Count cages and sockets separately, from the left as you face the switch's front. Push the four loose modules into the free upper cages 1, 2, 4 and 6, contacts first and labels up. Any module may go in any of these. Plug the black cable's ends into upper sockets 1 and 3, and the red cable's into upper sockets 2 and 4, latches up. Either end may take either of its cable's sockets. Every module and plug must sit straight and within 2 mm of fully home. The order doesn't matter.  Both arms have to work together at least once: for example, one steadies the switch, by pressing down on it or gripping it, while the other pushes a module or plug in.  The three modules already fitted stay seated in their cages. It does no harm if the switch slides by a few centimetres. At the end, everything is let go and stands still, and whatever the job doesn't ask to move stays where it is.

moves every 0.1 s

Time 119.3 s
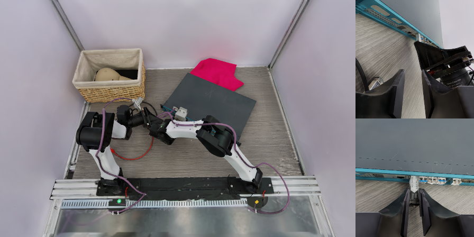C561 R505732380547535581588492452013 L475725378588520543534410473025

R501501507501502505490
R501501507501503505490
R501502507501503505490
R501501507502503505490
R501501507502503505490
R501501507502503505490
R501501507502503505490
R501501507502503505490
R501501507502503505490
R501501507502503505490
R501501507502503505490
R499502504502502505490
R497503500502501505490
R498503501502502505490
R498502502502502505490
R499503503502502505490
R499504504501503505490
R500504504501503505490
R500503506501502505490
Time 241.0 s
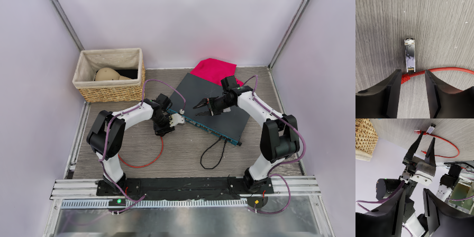C561 R517700375428568510523537410026 L475737366531595500513496401035

L501482503
L501483504
L502483505
L502483505503500498500
L502484505503500498500
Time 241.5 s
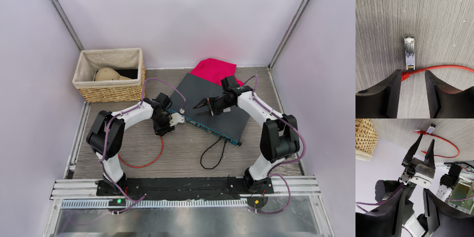C561 R517700375428568510523537410026 L475735366531595500513496401035

L502488504
L501494502
hold
L499502499
L499502499
L500502500
L500502500
L500502499
L500502500
L500502500
hold
L500502499
L501506500
L502511501500499500500
L503515502
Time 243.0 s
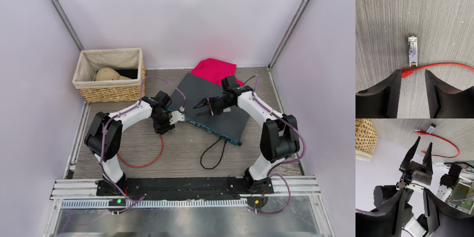C561 R517700375428568510523537410026 L476732367533595503513498401035

L503519502499498500500
L501524500
L499527497498498502500
L498526496498498502500
L499523497
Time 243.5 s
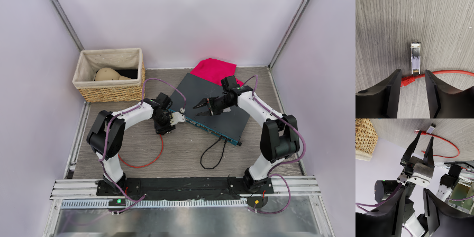C561 R517700375428568510523537410026 L476737368533594503513498401035

L499520498
L499519497
L498517496498498501489
L498515496498498501489
L498513496498499502491
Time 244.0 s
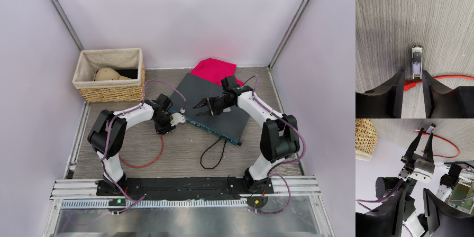C561 R517700375428568510523537410026 L477739369533594504514499401025

L498512496498499502500
L498512495497499502500
L498512495498499502500
L498510495498499502493
L498508496498499501493
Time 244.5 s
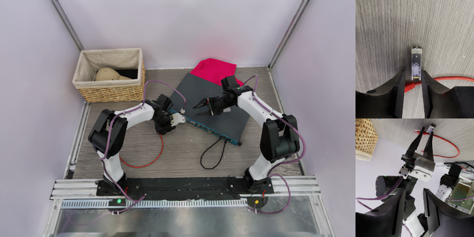C561 R517700375428568510523537410026 L477740368533594503515498401020

L498508496499500501490
L498508498499500501494
L497508499500500501492
L497508499500500501495
L497508499500501502487
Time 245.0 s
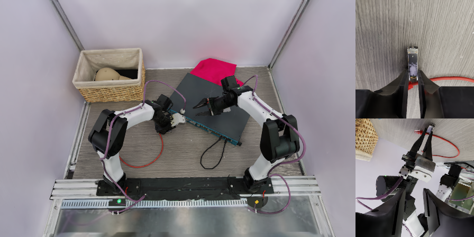C561 R517700375428568510523537410026 L477740368533594502515497401012

L497508499500501502487
L497509499500501502488
L497508499
L497508499
L497508499
L497508499
L497508499
L497508499
L497508499
L497508499
L497508499
L497508499
L497508499
L497508499
L497501499
L497494499
L498480499501501500490
L500465499502501498490
L506452499509502488490
L514439502517503477490
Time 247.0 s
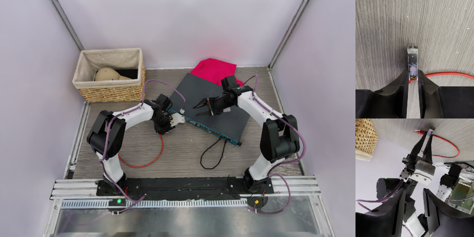C561 R517700375428568510523537410026 L476736367535594504515499401012

L522436504523504467490
L528443504525506461490
L532450507526507459490
L535451509527508458490
L537445512529508456490
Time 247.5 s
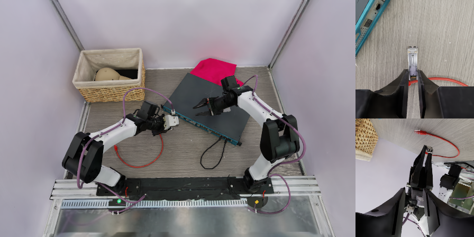C561 R517700375428568510523537410026 L482725364567571523515518403012

L539437514531507454490
R486500496502494505500 L538432514532507453490
R472501491503489510500 L537428512534508453490
R460501488505484514500 L532428512531507458490
R452503484505481517500 L526432511528506464490
